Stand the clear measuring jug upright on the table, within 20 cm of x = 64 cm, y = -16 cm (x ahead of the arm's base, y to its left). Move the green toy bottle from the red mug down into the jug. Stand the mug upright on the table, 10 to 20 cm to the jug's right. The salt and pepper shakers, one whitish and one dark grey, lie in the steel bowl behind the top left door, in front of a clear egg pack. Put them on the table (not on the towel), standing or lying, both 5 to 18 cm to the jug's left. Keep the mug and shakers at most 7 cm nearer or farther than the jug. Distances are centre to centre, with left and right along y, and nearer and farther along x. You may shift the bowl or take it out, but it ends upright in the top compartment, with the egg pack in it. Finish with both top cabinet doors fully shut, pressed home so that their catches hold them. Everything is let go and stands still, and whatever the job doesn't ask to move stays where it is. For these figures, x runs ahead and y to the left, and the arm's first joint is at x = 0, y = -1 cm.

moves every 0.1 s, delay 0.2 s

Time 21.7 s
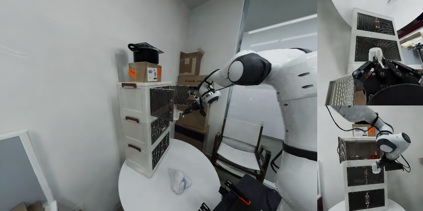C516 R553579458422558521472498404020e591490338

R511540507503501503490
R508532506503501503490
R508534506503501503490
R508536507503501503490
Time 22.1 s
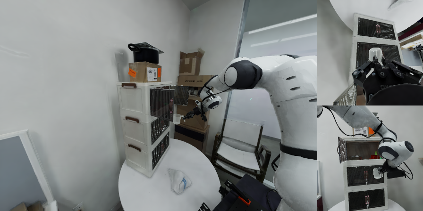C516 R557590459422558522471497404020e591494342

R509539508503501503490
R506532508503501503490
R507534509503502503490
R507535511503502503490
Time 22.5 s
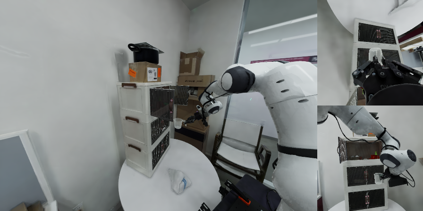C516 R561602458422558522471497404020e592498347

R509539512504502503490
R507531512504501503490
R508534512504501503490
R508535512504502503490
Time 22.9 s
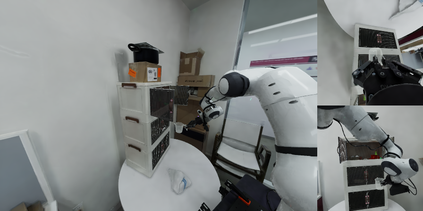C516 R564613458422558523470497405020e593503351

R510540512504502503490
R507532512503502503490
R508534511503502503490
R509536512504502503490
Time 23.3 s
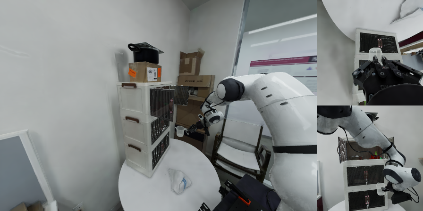C516 R567625457422558524469497405020e594508355

R510540512504502503490
R508532511504502503490
R509535511504503503490
R509536511504503503490
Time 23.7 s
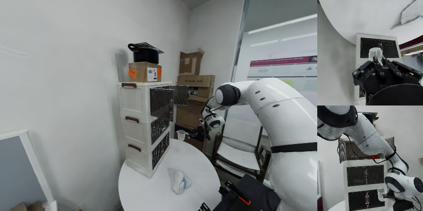C516 R570636457423559524468497405020e596515359

R511540510504503503490
R508532510504502503490
R509535510504503504490
R510536511504503504490
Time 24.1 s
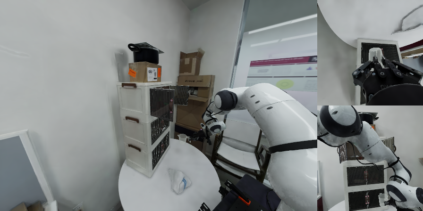C516 R574647456423559526467497406020e598522363

R512541510505503504490
R510533510505503503490
R511535510505503503490
R511536510504503503490
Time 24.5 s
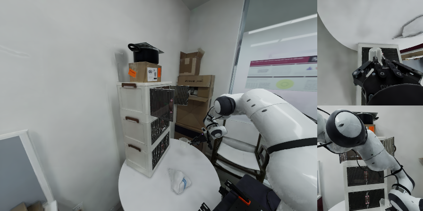C516 R578658455423558527465497406020e600530366

R512540510504504503490
R510533510504503504490
R509536510505503504490
R507536511505503504490
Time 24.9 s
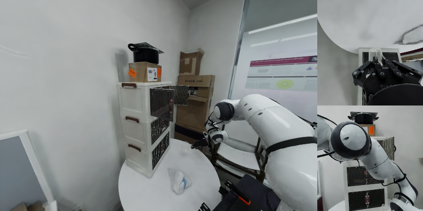C516 R582669454424559527464497407020e603538368

R506536511505503504490
R504529512505503503490
R502526513505503503490
R500521514505503503490
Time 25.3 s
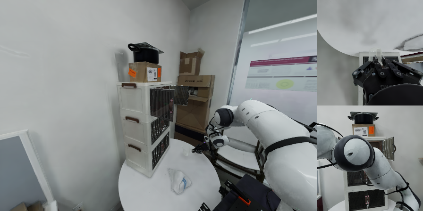C516 R584680453424558528463497407020e605547369

R499518514505503503490
R499516513504503503490
R499513512504503503490
R500511512504503503490
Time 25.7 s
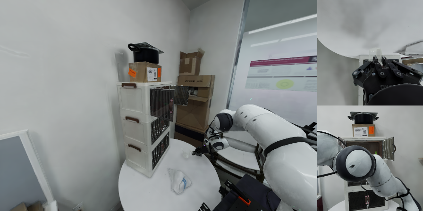C516 R585687454424558529463498407020e606554369

R500509512504503503490
R500509512504503504490
R500509512504503504490
R499507511504503504490
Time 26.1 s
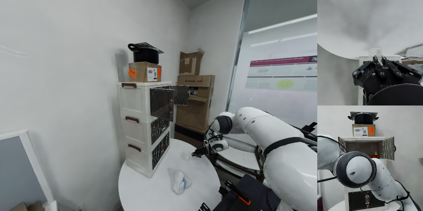C516 R585690454424558529463498407020e607558369

R499504510504503503490
R499504508503503503490
R499503507503502503490
R499503507503502503490
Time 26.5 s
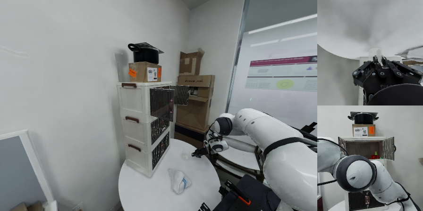C516 R585692455424558529463499407020e607560369

R499503507503502503490
R499503507503502503490
R500503506503502503490
R501503504502502502490
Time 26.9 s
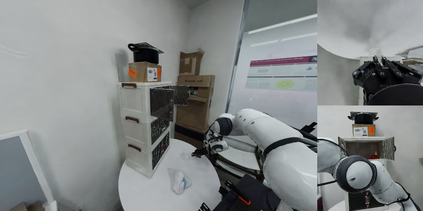C516 R585692455423557530463499407020e607561368

R501502502
hold
hold
hold
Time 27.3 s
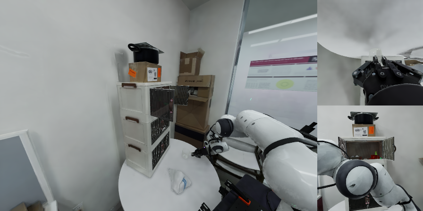C516 R585692457423554533461500408020e609563368

hold
R499500499500499499525
R499500499500499499525
R499500499500500499524
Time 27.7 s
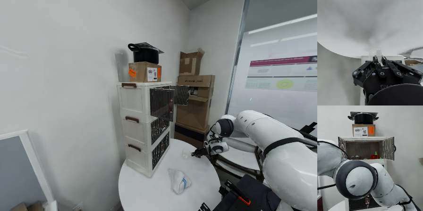C516 R585693457423554533461500408020e609563368

R499499500499500499516
R500498501500500499507
R500497501
R500497501
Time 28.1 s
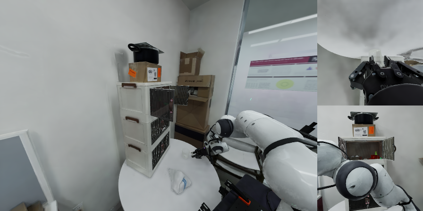C516 R585693456423554533461500408045e609564368

R501497500
R501497500
R501497500
R501497499
R501498499
R504495496
